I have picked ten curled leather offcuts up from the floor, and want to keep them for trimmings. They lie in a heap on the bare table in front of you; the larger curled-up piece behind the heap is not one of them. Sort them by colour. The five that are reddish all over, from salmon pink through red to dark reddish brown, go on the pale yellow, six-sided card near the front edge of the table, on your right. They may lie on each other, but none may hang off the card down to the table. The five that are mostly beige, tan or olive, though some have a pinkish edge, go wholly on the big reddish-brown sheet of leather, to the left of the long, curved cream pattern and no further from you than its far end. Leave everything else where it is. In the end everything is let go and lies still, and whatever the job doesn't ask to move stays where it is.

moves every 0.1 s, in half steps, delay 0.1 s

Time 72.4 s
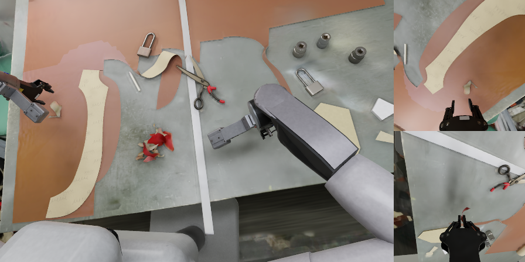C572 R527690309505598518465484593005e569608233 L347692343501598519432514428043e333614252

R565514500505492503496
R567514498506490500496
R568510500504490499496
R570510499504492499496
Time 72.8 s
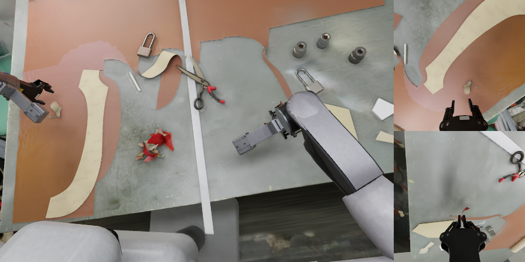C572 R540692309504597523458481589005e574620224 L347692343501598519432514428043e333614252

R570510499506492498496e509550458
R568510497506492500496e508548459
R569514494504492502496
R571514494504492499496
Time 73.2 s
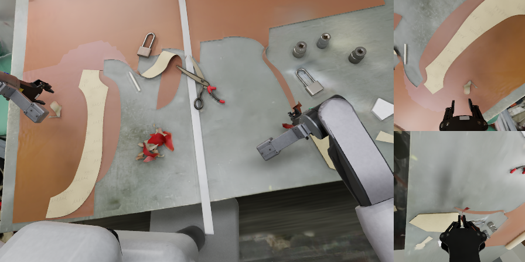C572 R554694309503596527450478584005e576628216 L347692343501598519432514428043e333614252

R571512497506492498496
R571510497507490499496
R570510496506490500496
R570508496506492500496
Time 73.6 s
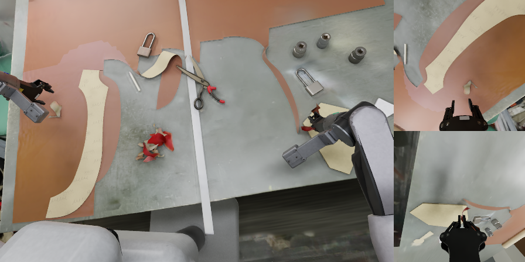C572 R568697308502595530443477579005e576633210 L347692343501598519432514428043e333614252

R564506498504494499496
R556504497504498499496
R544504499503498500496
R527502501e500492497
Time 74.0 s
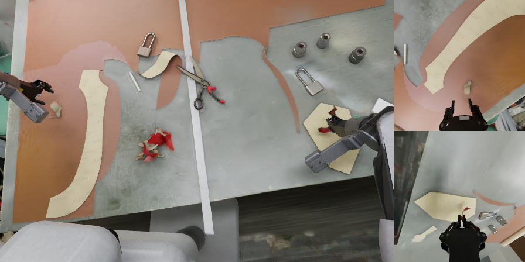C572 R580698307501595532439475575005e576635207 L347692343501598519432514428043e333614252

R521502500
R521504497
R521506497
R518500503
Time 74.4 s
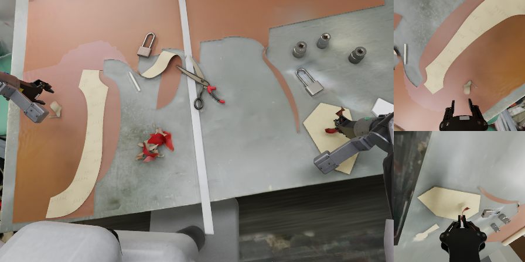C572 R584699306501595533439475575005e576635207 L347692343501598519432514428043e333614252

R515500503
R514502501
R514502501
R514502501
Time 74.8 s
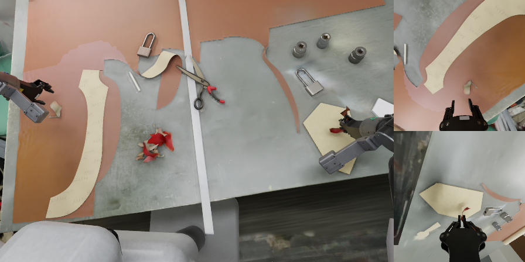C572 R587699306501594533439474575005e576634207 L347692343501598519432514428043e333614252

R508502501
hold
hold
hold
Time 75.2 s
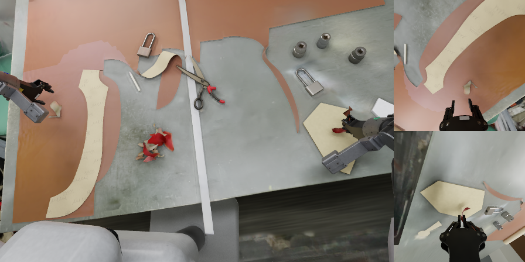C572 R589699306501594533439474575005e576634207 L347692343501598519432514428043e333614252

hold
R497508500
R493514498
R490516498
R490516498
R493516498
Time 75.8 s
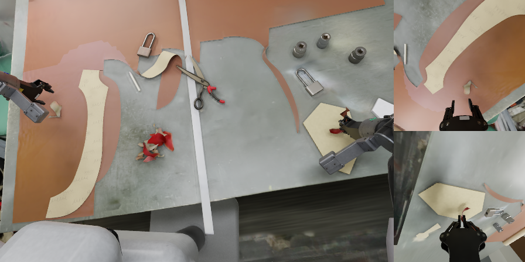C572 R587701306501594533439475575005e576634207 L347692343501598519432514428043e333614252

R493514498
R493514498
R496510498
R499506498
